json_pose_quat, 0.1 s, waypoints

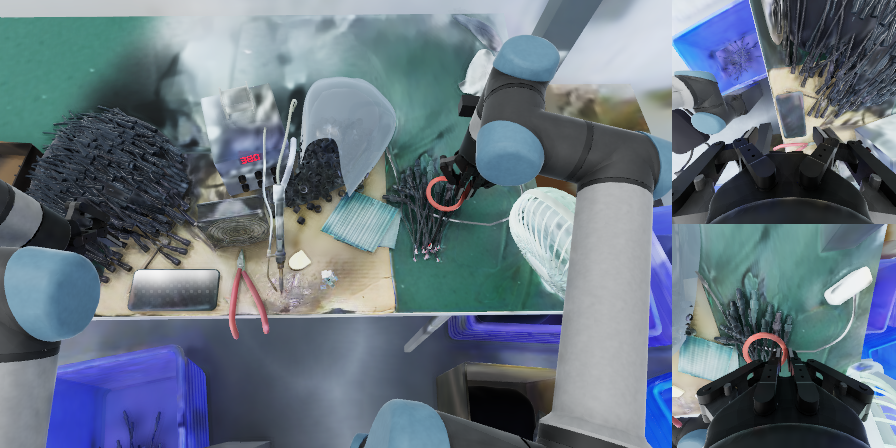R 527 -284 75, -11 2 -99, -13 -99 0, 9. L 343 315 156, -4 -17 -98, 98 -17 -1, 85. Camera 142 -37 748, 42 0 -91, -1 -100 0
{"right": {"position": [0.527, -0.284, 0.075], "rotation": [0.004, -0.996, 0.065, 0.053], "gripper": 0.009}, "left": {"position": [0.343, 0.315, 0.156], "rotation": [0.055, 0.763, 0.640, -0.071], "gripper": 0.085}}

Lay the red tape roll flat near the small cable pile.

{"right": {"position": [0.442, -0.242, 0.063], "rotation": [0.001, -0.998, 0.014, 0.062], "gripper": 0.000}, "left": {"rotation": [0.055, 0.760, 0.644, -0.070]}}
